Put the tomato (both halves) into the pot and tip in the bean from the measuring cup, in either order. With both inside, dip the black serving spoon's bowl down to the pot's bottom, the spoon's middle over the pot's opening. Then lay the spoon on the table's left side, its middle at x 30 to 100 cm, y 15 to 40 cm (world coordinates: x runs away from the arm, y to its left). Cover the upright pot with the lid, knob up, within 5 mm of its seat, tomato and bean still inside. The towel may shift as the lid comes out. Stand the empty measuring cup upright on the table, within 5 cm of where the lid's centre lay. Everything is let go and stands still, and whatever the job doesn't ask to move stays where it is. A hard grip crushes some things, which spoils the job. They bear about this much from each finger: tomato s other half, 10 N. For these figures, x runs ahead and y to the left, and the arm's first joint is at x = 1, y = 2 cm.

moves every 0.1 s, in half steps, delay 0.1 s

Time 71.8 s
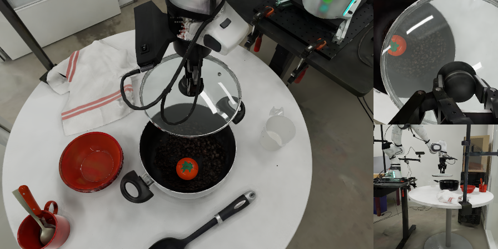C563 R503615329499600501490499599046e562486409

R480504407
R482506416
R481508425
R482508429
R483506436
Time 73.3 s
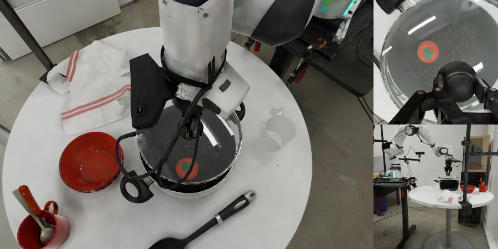C563 R503622308499600500489500599046e554498398

R489496478
R488496479
R489494481
R489494481
R490496479
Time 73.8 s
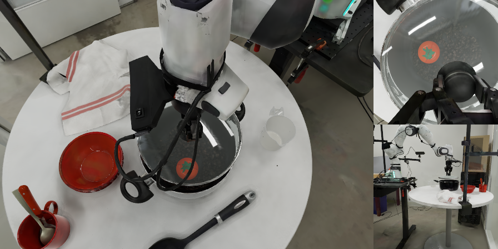C563 R502622308500600501490499599046e554499397

R492496481
R494496487
R498498494
hold
R503498503
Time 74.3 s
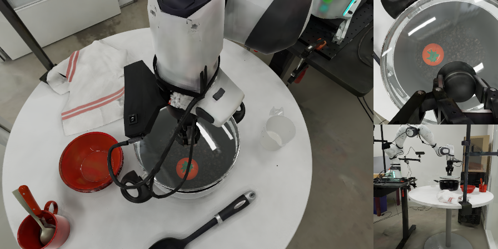C563 R501622305500600500490500600046e553501396

R504498505
R503498503
R502498506
R502498506
R502498506
R502498506
R504498505
R504500505
R504500505
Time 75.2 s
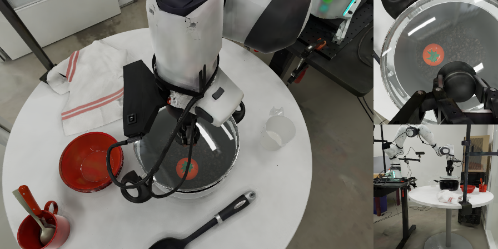C563 R501622305501600500490500600046e553501396

R503500503
hold
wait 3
R501510502
R501520502
R502528499
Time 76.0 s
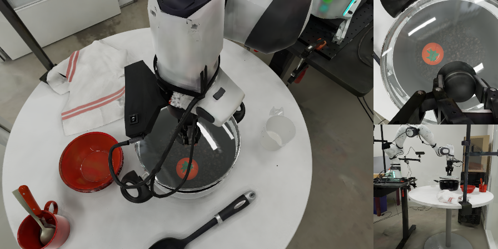C563 R502622305501600501490499599046e552501397

R499526498
R496528495
R494530492
R492534491
R494536490
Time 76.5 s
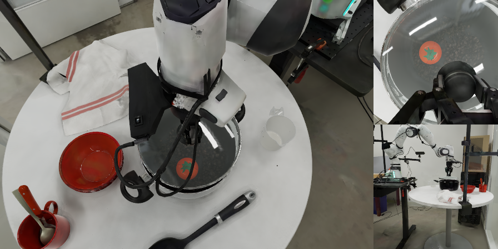C563 R502625306501600502489499599046e552502397

R494538490
R495534488
R494526487
R494520487
R493516488
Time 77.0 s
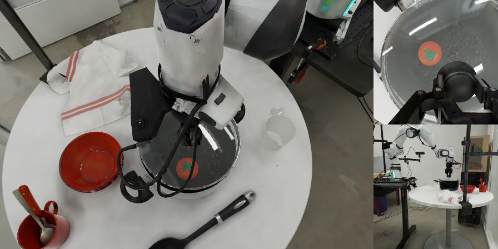C563 R502628307501600501488499599046e551503396

R491514486
R491514486
R493514488
R495512488
R497506490
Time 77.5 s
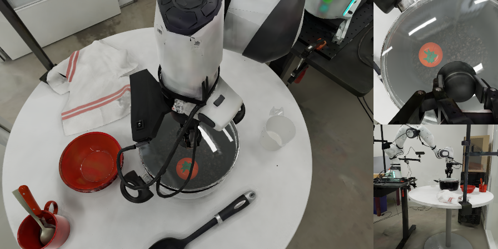C563 R502629306501600500489500599046e551504396

R495502491
R493498495
R494498500
R497498503
R501500504
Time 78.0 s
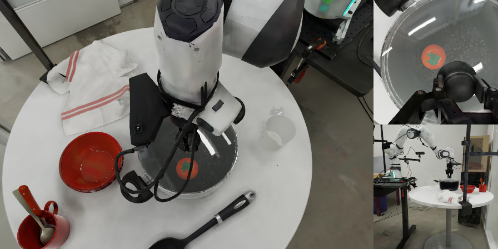C563 R501630305500600500490500600046e551505395

R503500503
R503500503
R503500503
R503500503
R503498503
R503498503
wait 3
R503504500
R503510500
R503516500
R503522500
R503518500
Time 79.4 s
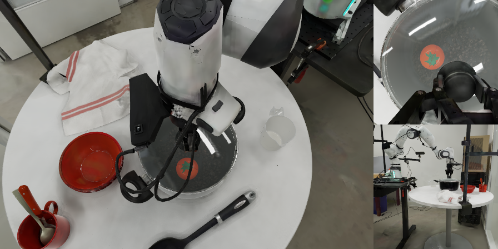C563 R502631305501600501489499599046e550506395

R500514500
R499508498
R499508498
R499508498
R499508498
R499508498
R499508498
R500506500
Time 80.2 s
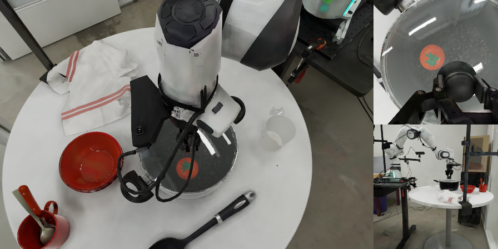C563 R502632305501600500490500599046e550506395

R501506502
R501504502
R501504502
R501504502
R501504502
R501504502
R501504502
R501504502
R501504502
R501504502500500500520
R501504502500500500521
R501504502500500500520
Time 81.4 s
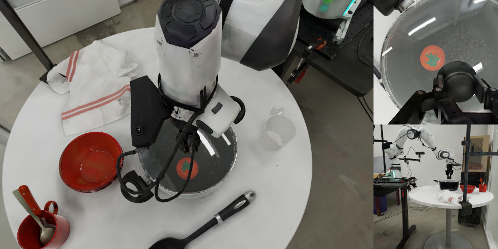C563 R501632305500600500490500599050e550506395

R503504500500500500516
R503498497
R503494497
R502492499
R502492499
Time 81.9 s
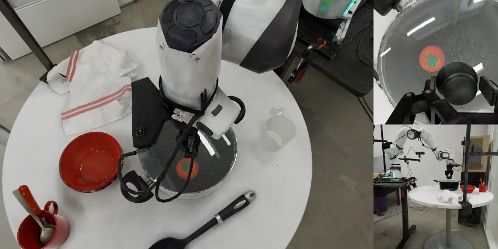C563 R502633305500600500490500600066e550507394

R500492500
R500492500
R500494500
R500494503
R504456505500504500500
R511420507500510500500
R532414513503524500500
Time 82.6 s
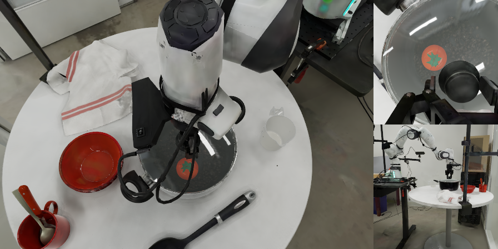C563 R501630303500600499491501600066e551505395

R559422524507536499500
R584456531507546496494
R596486537509550495494
R599508537509552495491
R596516534506554495500
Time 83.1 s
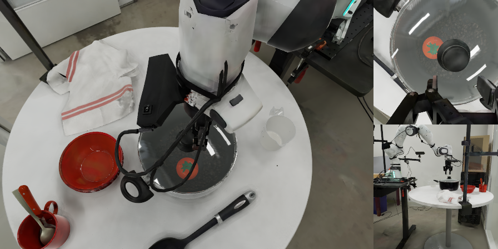C563 R511622305500600502517498599060e556497396

R591520531505554496494
R585518530506554498500
R583516530504554499494
R581514528504554499500
R581512528504556499495
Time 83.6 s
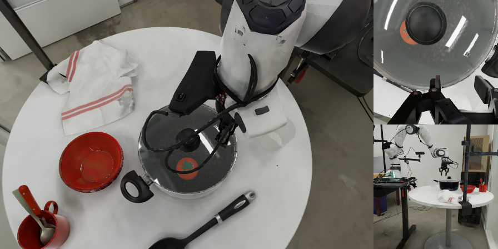C563 R527627307503600504548495588051e560493394

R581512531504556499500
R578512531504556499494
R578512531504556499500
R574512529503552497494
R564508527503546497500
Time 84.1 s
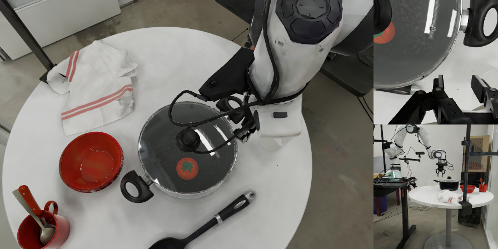C563 R542631310506600505574492567045e565491392

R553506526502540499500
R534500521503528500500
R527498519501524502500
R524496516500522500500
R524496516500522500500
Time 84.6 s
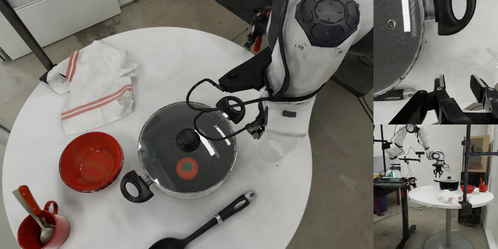C563 R549634311508600505584491554043e567489391

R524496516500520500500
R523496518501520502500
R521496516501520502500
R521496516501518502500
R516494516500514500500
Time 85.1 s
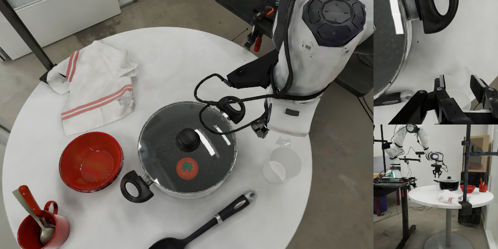C563 R553635312509599504588490545043e568489391

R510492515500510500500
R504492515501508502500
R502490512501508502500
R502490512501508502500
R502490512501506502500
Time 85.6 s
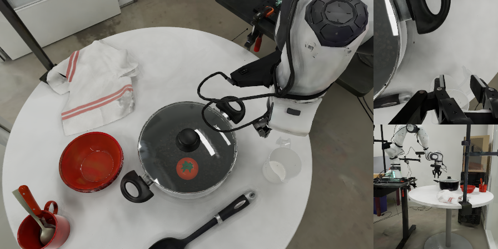C563 R554635313510599504590489543043e569488391

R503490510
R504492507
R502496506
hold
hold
